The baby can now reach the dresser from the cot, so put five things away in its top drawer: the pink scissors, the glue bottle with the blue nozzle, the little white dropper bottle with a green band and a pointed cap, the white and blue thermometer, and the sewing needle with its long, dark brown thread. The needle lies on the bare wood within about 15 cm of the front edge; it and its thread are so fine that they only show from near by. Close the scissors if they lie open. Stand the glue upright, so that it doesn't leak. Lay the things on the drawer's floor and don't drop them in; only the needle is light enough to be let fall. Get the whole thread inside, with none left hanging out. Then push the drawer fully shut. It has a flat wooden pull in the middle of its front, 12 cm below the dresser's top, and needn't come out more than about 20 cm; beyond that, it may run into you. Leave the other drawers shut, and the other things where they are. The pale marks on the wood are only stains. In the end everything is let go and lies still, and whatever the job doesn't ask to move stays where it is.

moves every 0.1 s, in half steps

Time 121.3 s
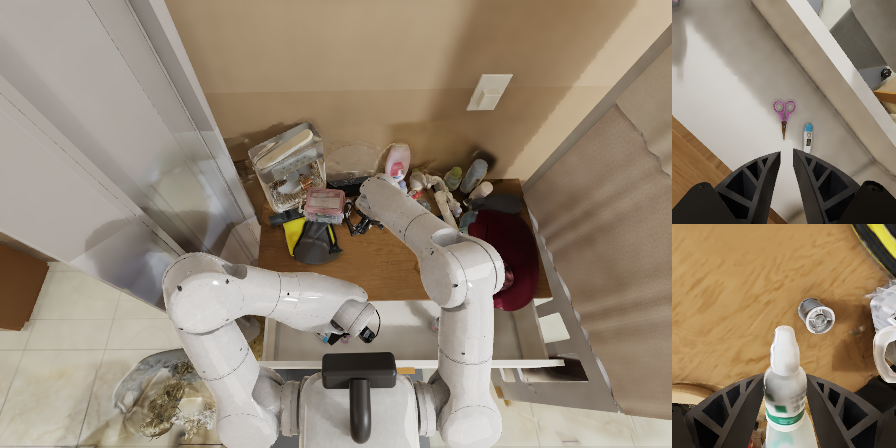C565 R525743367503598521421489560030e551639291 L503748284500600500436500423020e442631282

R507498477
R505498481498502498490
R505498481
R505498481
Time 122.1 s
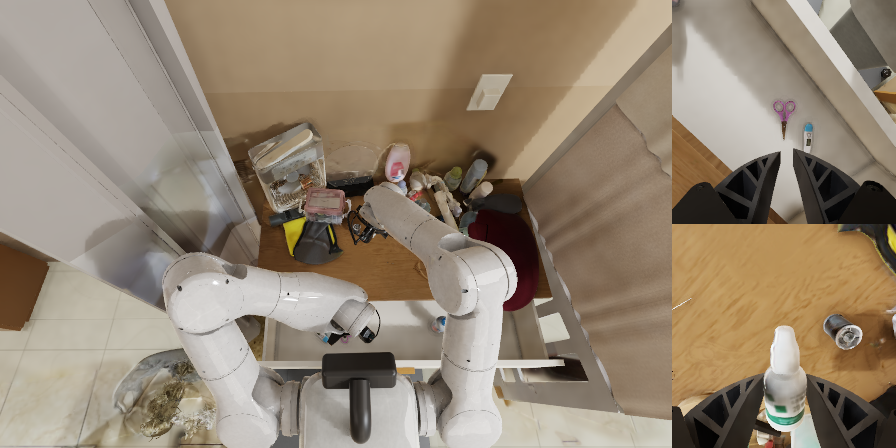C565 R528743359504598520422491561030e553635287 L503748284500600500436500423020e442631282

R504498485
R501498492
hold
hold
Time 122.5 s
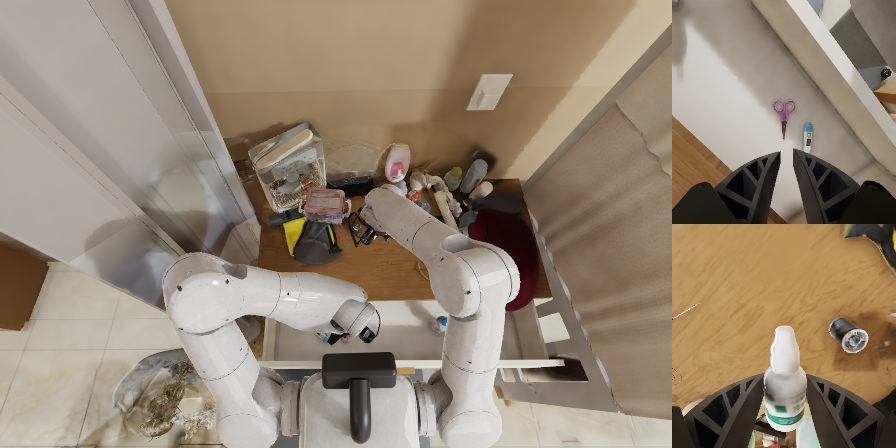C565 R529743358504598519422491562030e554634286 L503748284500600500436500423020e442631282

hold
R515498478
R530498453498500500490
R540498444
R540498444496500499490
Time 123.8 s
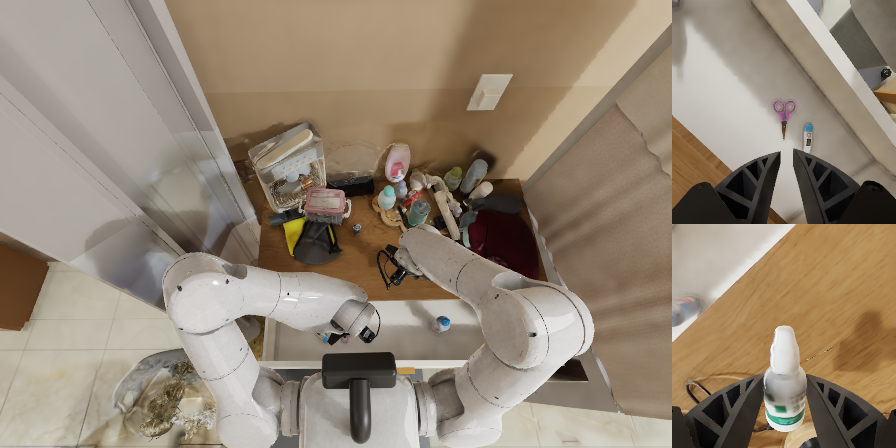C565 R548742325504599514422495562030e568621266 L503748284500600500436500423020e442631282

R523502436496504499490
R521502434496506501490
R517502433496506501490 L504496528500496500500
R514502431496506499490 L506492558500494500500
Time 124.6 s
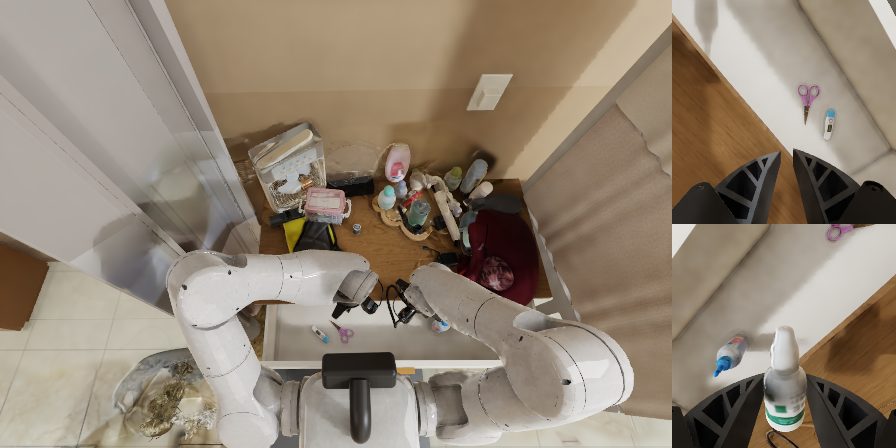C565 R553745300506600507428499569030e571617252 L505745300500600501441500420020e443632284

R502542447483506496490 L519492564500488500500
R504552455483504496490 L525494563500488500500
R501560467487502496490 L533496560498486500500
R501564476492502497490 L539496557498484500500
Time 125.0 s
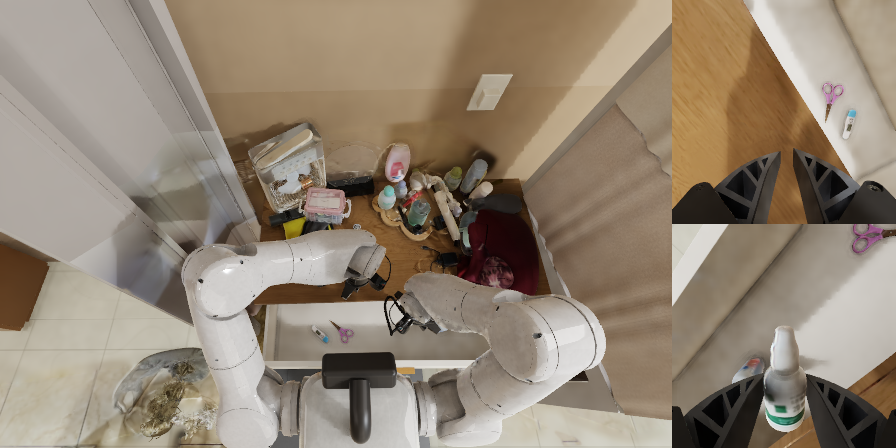C565 R553756291508600497431508572030e568621264 L511743315500600500450500414020e449636289

R500566486498502498490 L546498550500484500500
R503566492502500500490 L551500545500484500500e540532529
R503566493504498499490 L556502538500482500500e544534528
R505566495506500501490 L561504534498482500500
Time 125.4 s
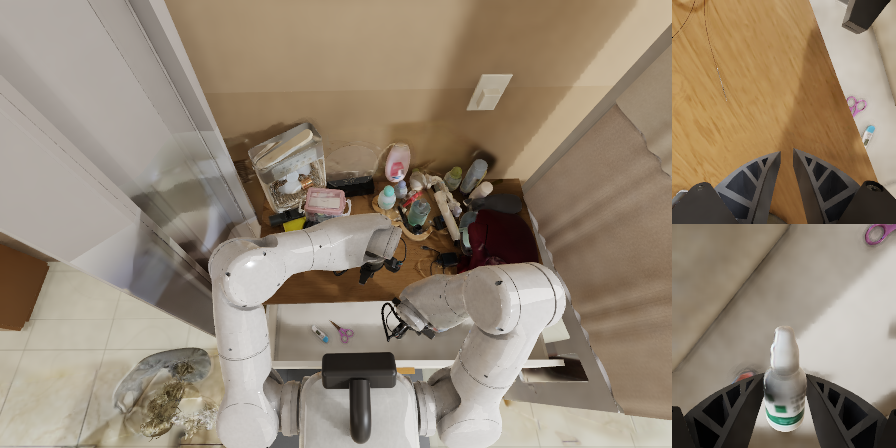C565 R553770290507600501431505572030e564629279 L521743325500600501462501408020e458641293

R503568495508498503490 L563504531498484500500
R503568495510498501490 L565504531500482500500
R503568493 L563508531500482500500
R503568492 L563510529500482500500
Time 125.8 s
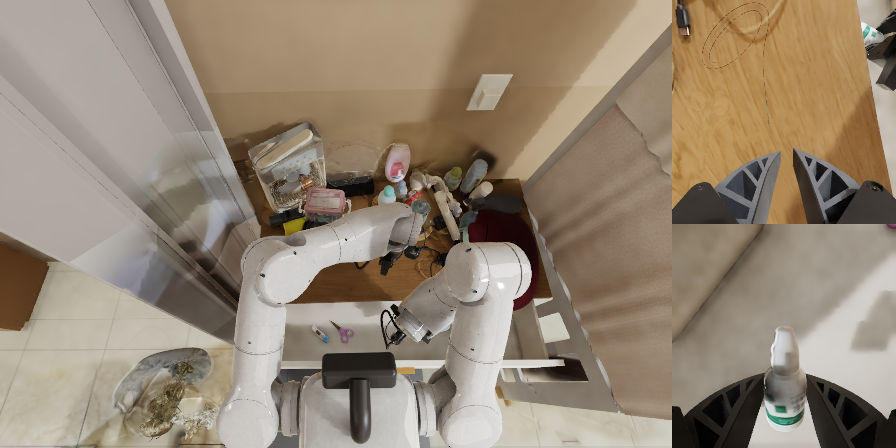C565 R553782290506600507430500572030e562640292 L533743331500600501472501404020e469646296

R504566497 L546530522498486500500
R504558497 L528542512498492500500
R504540499 L513536504
R504534499 L506518501
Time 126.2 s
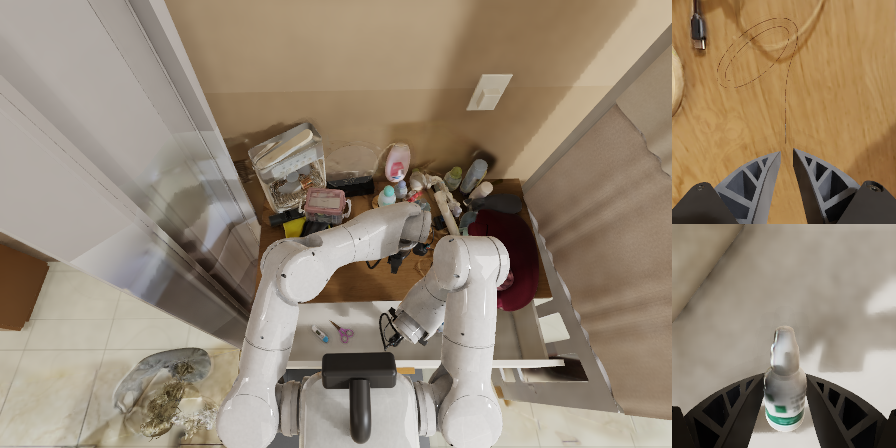C565 R553794290506600506430500572030e561653300 L540749334500600500479500402020e476654297

R502532502 L502506502
R502528500
R502522500
R502518500
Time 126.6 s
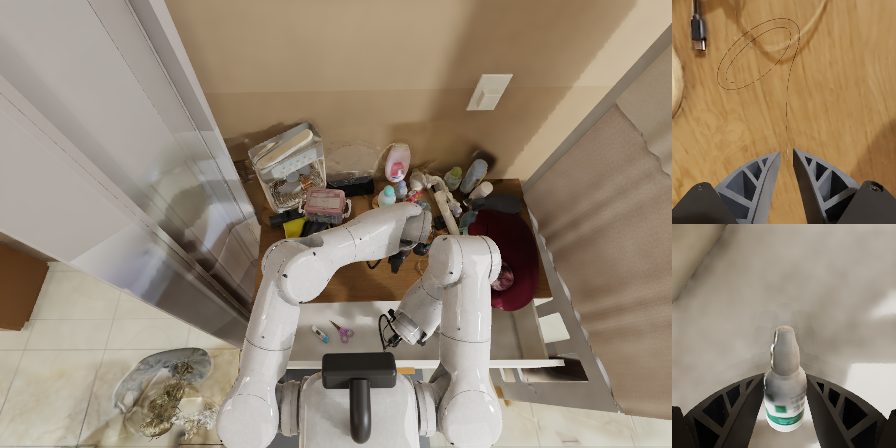C565 R553799289506600506430500572030e560659303 L540750335500600500479500402020e477654298

R502516502
R502510502
R502510502
R502512502
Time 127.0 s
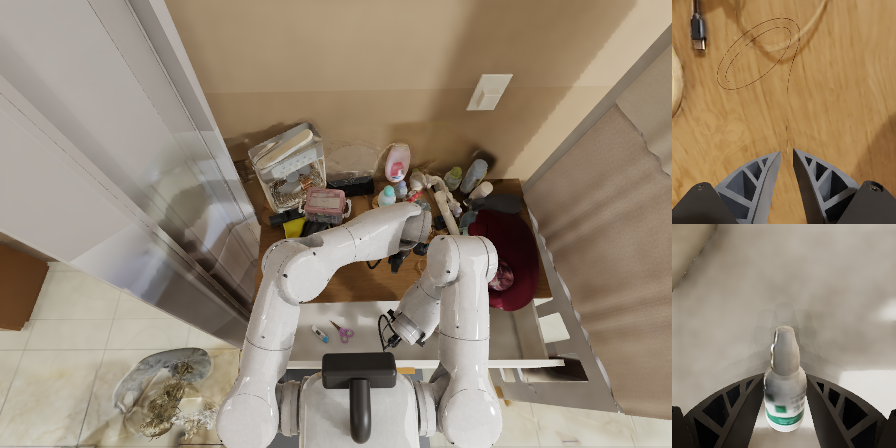C565 R553802290506600506430500572030e560661304 L540750335500600500479500402020e477654298

R502514500
R502510500 Le505492493
R502506502500500500516 Le505490493
R502504502500500500516
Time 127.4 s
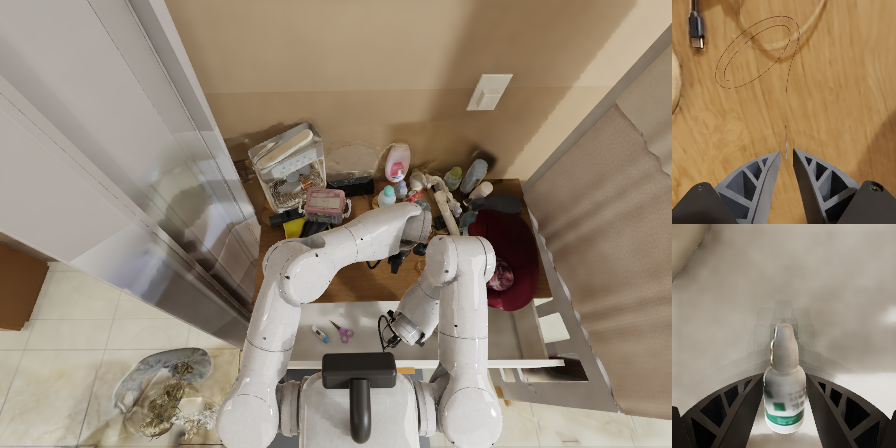C565 R553803289506600506430500572037e560663305 L540750335499600500480500402020e478653297

R502502502500500500512
hold
hold
hold
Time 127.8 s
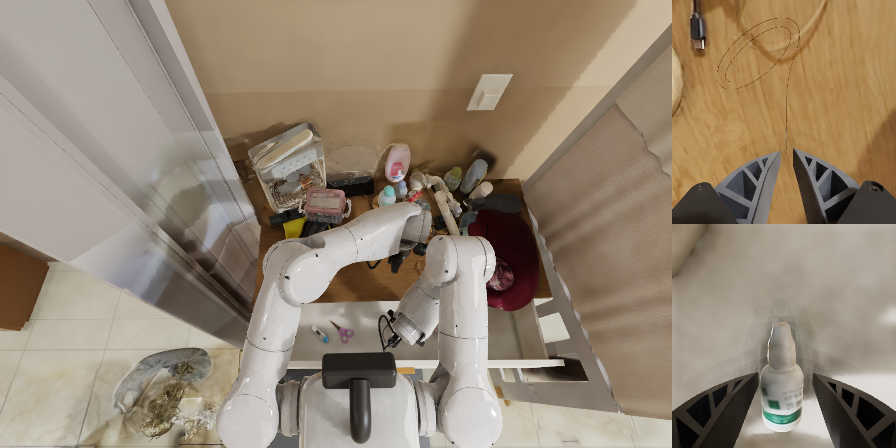C565 R553803290506600506430500572044e560663305 L540750335500600500480500402020e478653297

hold
hold
R500472500 L500524498500498500500
R500442500 L499548496500496500500
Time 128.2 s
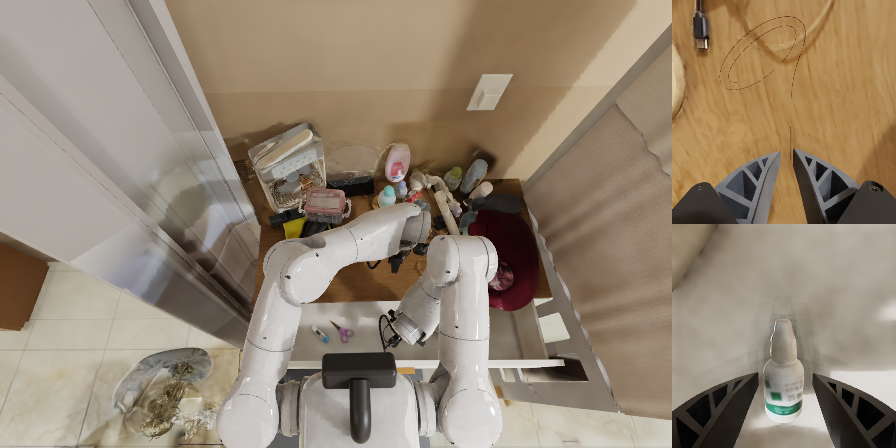C565 R554800290507600506430501572044e560659303 L540752335500600501480501402020e478654297

R498428502 L497542492
R496428501 L499524492
R500430502501498504500 L500512498
R503430504503496508500 L498510498
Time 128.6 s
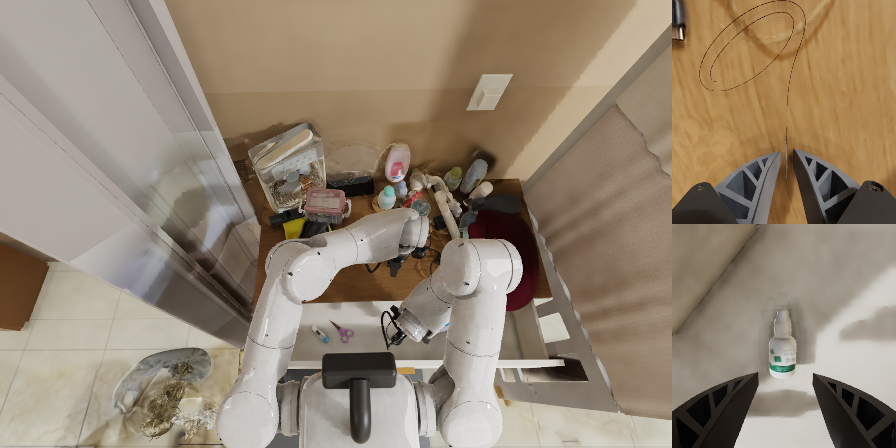C565 R554785290504600506429499571044e563644294 L540757334500600500481500402020e478657299

R516442510503492518460 L498506500500500500480
R524456515500488528460 L500504498500500500480
R535478519506490529472 L498504498500500500492
R535496519514490530491 L498504498
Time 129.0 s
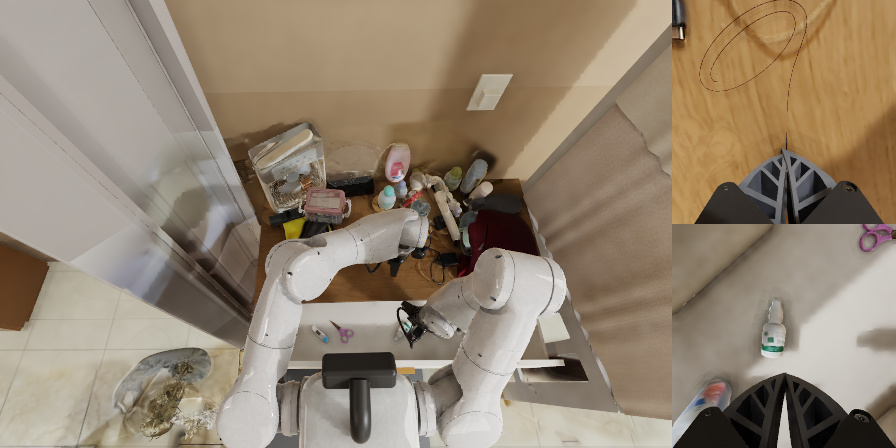C565 R557778293483598509424481562000e573635285 L540757335500600501481501402001e478657299

R537496503512490531500 L498504498
R539488488509488531500 L498504498
R537474475511488531500 L498504498
R537466464512490529500 L498504498
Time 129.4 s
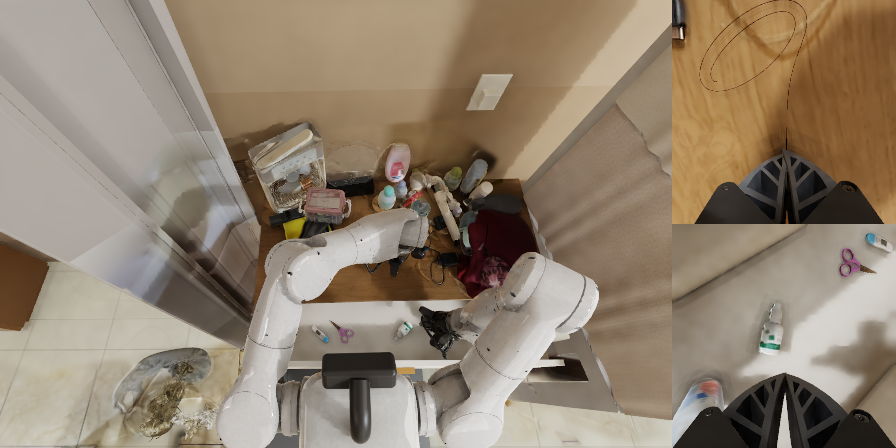C565 R563774290458590513425457550000e585636281 L540757335500600501481501402001e478657299

R532462457512494525500 L498474498
R528460456511496521500 L498446498
R523458452511494519500 L501426504
R521458450510496517500 L501426504
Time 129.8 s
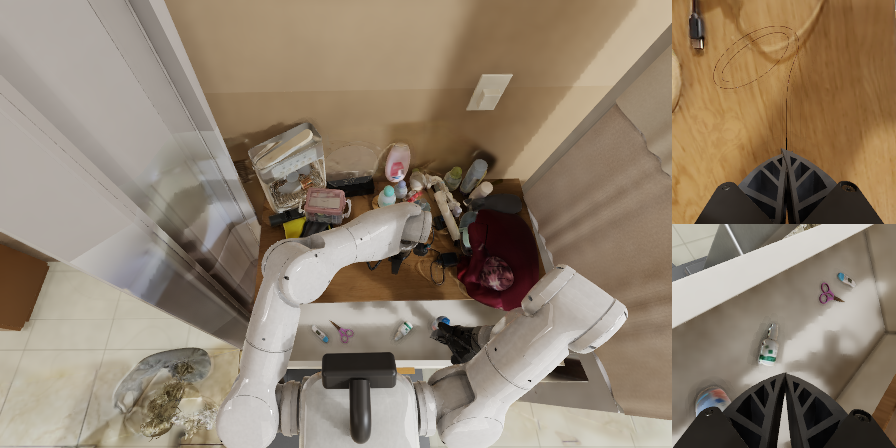C565 R568765279443580517430442541000e591635275 L540747334500600500481500402001e477652296

R521460450510496515500 L501426504
R519460449512496514500 L501426504
R517464447516496514500 L501454504
R514468443518498514500 L503482504
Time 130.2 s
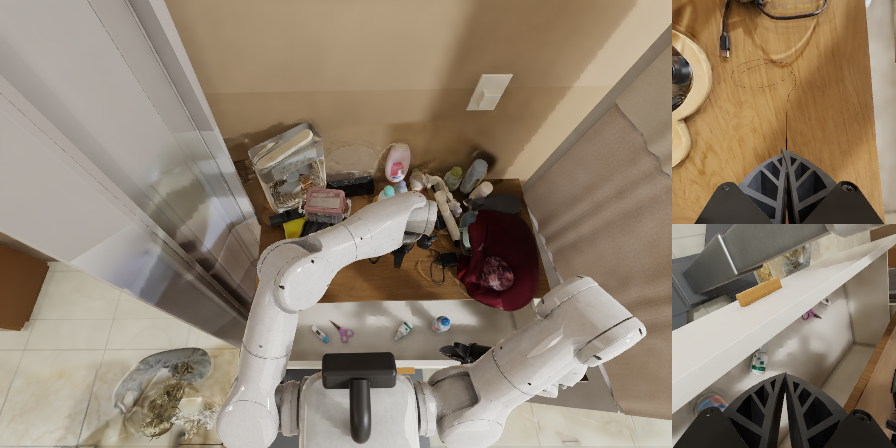C565 R570757268433571522436430531000e597636269 L540736334500600501481501402001e477646293

R504482441524500513500e561526461
R495496440530502512500e578542452
R483518452535508507500
R474538461536510501500
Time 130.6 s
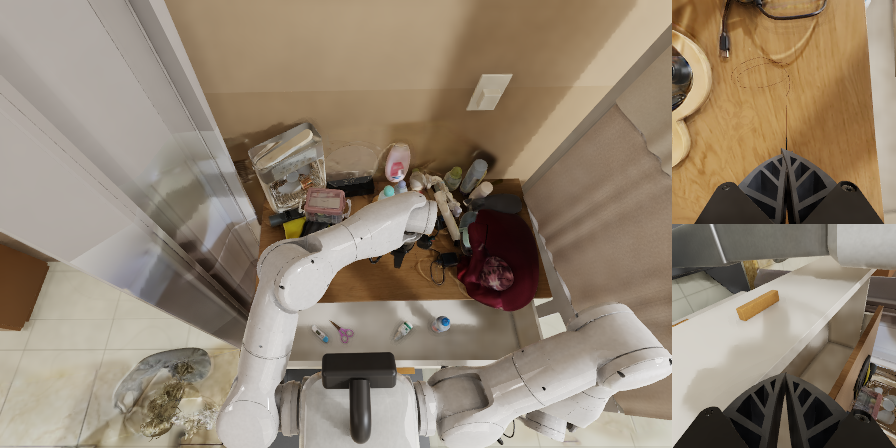C565 R569758257430560539439422512000e612646260 L540736334500600501481500402001e477646293

R469540470530510500500
R475538477524510501500
R479532483520508501500
R486518490510506501500
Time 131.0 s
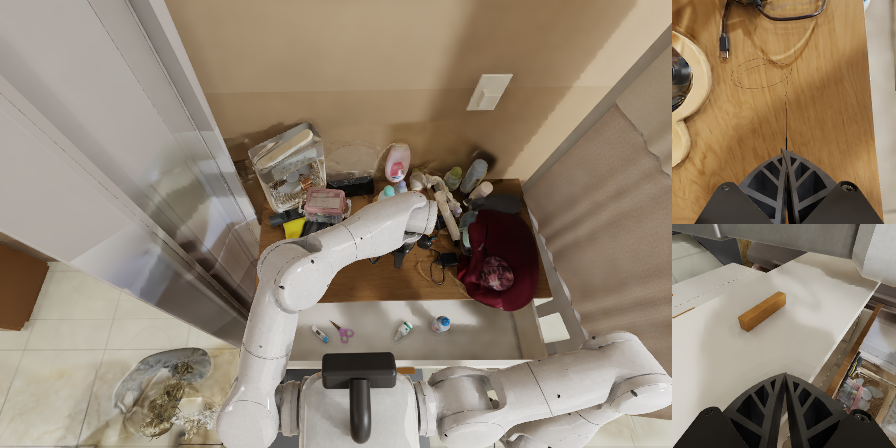C565 R564765253433553553439421502000e624662252 L540736334500600500481500402001e477646293

R493518497
R496520503502500500500e510514470
R497518505504500501500e511514466
R499516506
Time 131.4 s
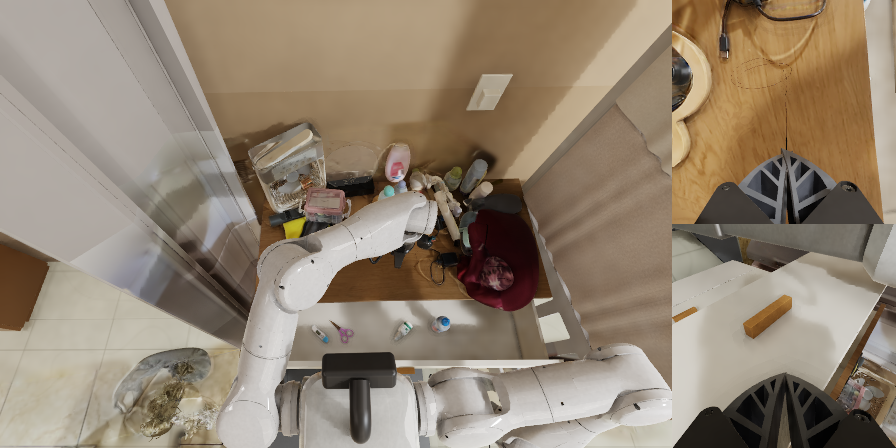C565 R564768253434552554439421501000e626665247 L540736334500600500481500402001e477646293

R499514504502502500500
R497512505
R497512505504500499500
R497512507 Le507494493
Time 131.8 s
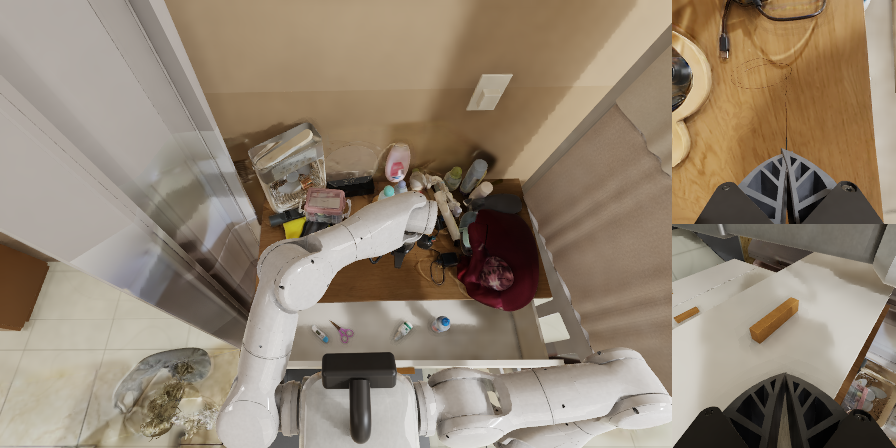C565 R563771253434552555439421501000e627668246 L540736334500600500481500402001e477646293

R499508506e503506481 Le507494493
R499502506e502500484 L497502505
hold
hold
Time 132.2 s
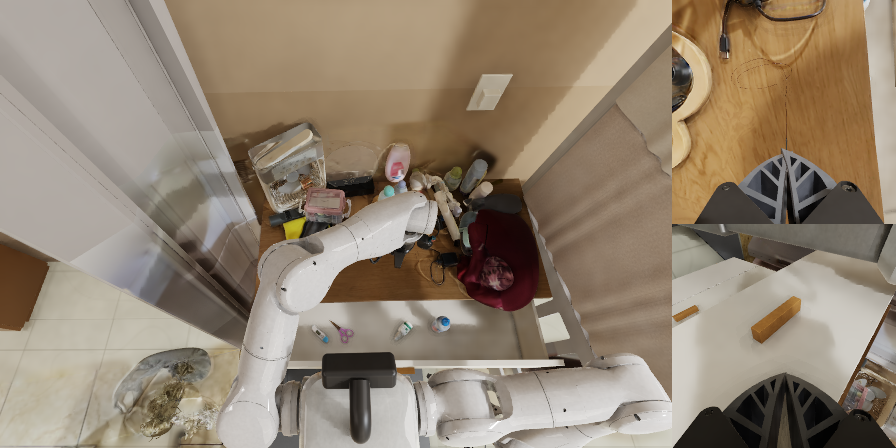C565 R563772253434551555439421500000e627668244 L540736334500600501481501402001e478646292

hold
hold
hold
hold
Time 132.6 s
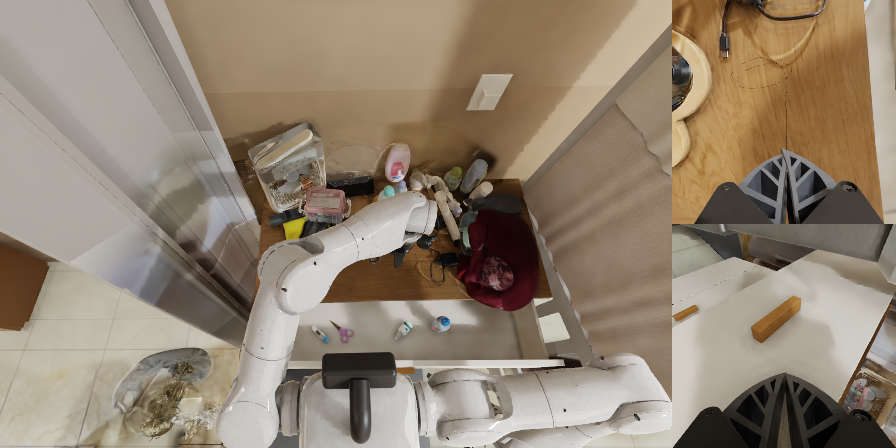C565 R563772254434551555439421500000e627668244 L540736334500600500481500402001e478646292

L499452494499506490500
L498404488497512480500
L497376490499514476500
L495376491499514476500
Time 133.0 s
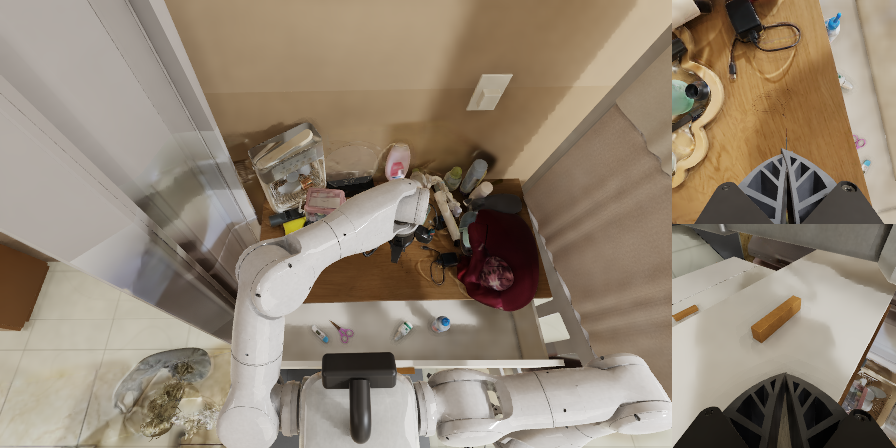C565 R563772254434551555439421500000e627668244 L540718332513599498472501404001e468638289

L494378489499514476500e432472488
L494380487501514476500e436480489
L495384477499514476500
L492384471499514478500
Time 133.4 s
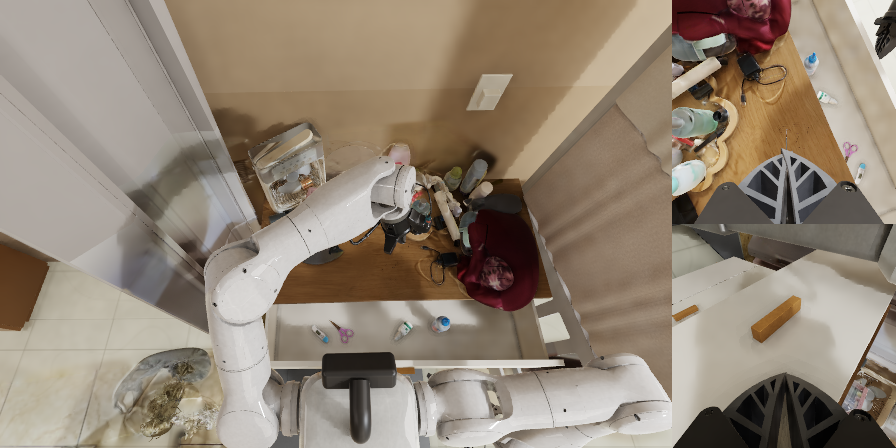C565 R563772254434551555439421500000e627668244 L538694328528596494462505407001e456632285

L488388457499514478500
L482392446499512478500
L476410431499510480500e425488472
L472422419499510482500e423492469
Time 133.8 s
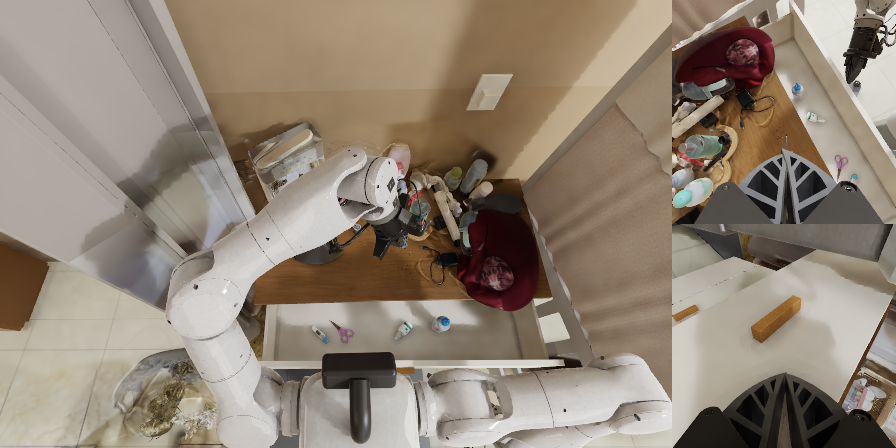C565 R563772254434551555439421500000e627668244 L535675316541591490456511411001e444628279

L473444423498510488500
L474460433499506492500
L477470439499504494500
L477480437501504494500
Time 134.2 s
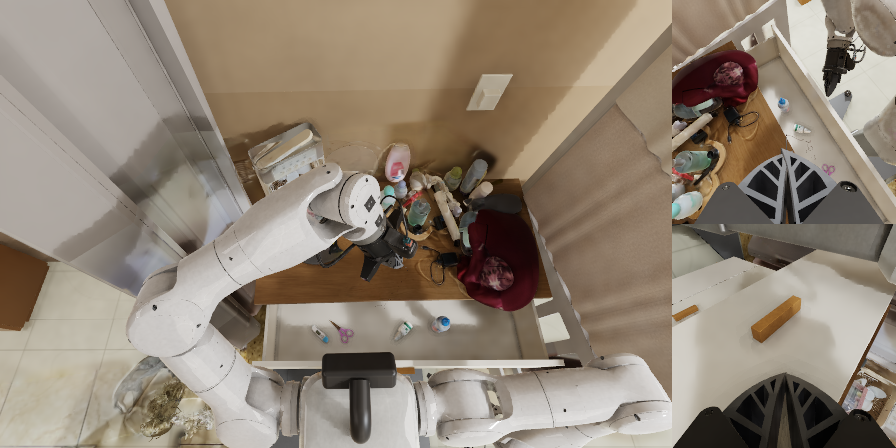C565 R563772254434551555439421500000e627668244 L530667302546588487453512413001e433627273

L478492432501506496500
L479498440
L486526462503502504500
L491556477503502508500
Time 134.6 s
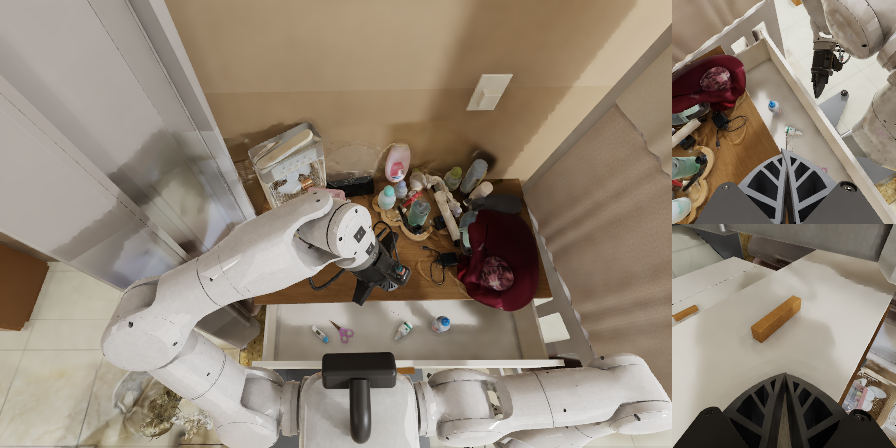C565 R563772254434551555439421500000e627668244 L527671292545588488450514414001e427628269

L493566481501504510500e492514517
L494566489500502512500e499514522
L497570492500502512500
L499572492502502512500
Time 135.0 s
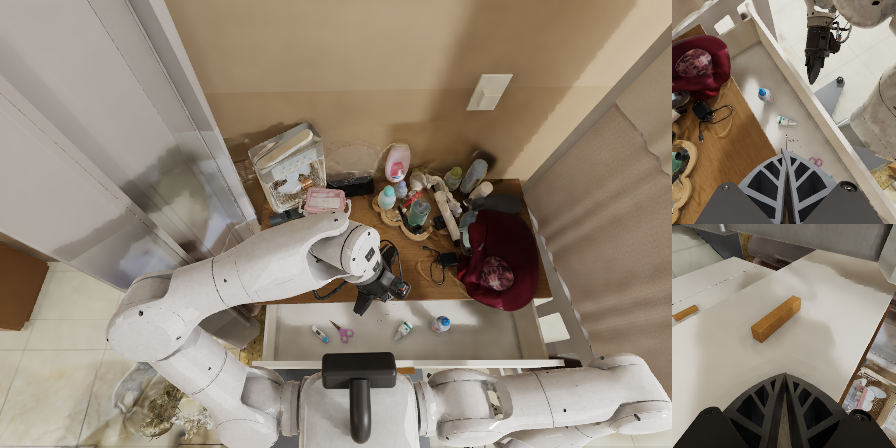C565 R563772254434551555439421500000e627668244 L526682290539591488448511415001e426630272

L497572494502502512500
L497574494502502512500
L497572494502502512500
L497572492500502512500
